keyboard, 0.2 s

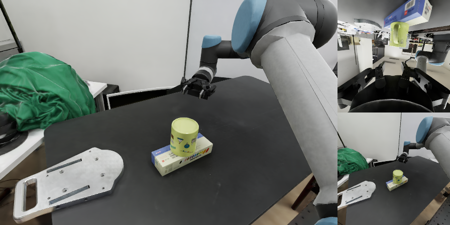R 95 284 577, -37 -3 -93, 92 8 -37, 50. Camera 475, 2 54 84, 100 -4 0

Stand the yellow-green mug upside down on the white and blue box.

esc
